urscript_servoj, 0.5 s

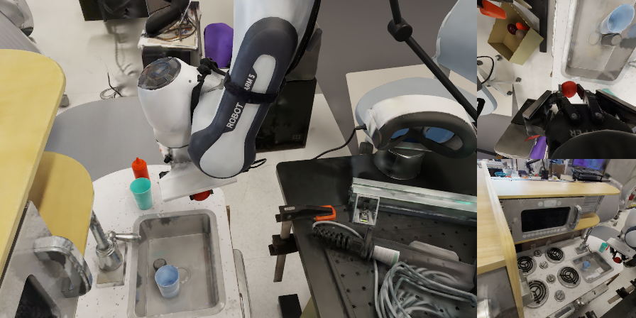R joints -20 49 -6 -110 -18 155 74, 515 -268 72, -12 -15 -98, 98 15 -14, 42. Camera 487 277 697, -7 -71 -70, -99 10 0
servoj([-0.3447, 0.8539, -0.1039, -1.9210, -0.3215, 2.7085, 1.2886])
rq_move(133)

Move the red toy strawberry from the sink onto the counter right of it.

servoj([-0.4282, 0.9997, -0.1036, -1.7597, -0.3210, 2.7118, 1.2038])
rq_move(250)
